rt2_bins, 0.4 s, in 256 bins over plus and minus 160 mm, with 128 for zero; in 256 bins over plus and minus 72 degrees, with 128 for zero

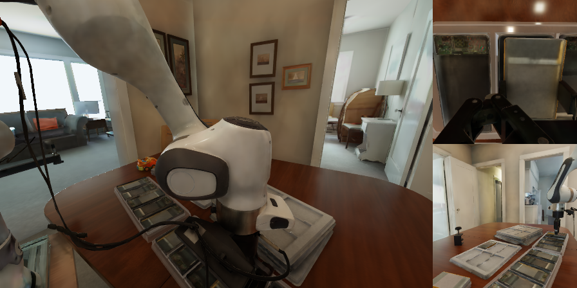R 387 -316 50, -1 3 -100, -6 100 3, 61. Camera 181 -494 438, 64 72 -29, 74 -67 -2

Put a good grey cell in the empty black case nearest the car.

0 127 128 128 128 128 128 128
